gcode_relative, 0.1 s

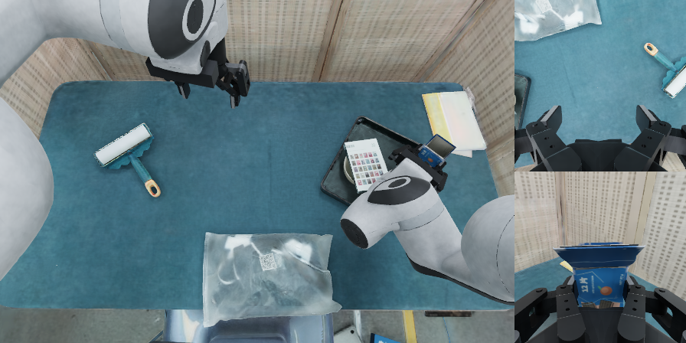R 561 -434 180, 66 -70 -27, -71 -70 7, 46. L 563 79 385, -4 1 -100, 19 98 0, 85. Camera 226 -19 863, 37 1 -93, 4 -100 1

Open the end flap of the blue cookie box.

T1 G91 G1 X0.0 Y0.0 Z0.0 A0.0 B0.0 C0.0 S46.3
T2 G91 G1 X0.0 Y0.0 Z0.0 A0.0 B0.0 C0.0 S85.0
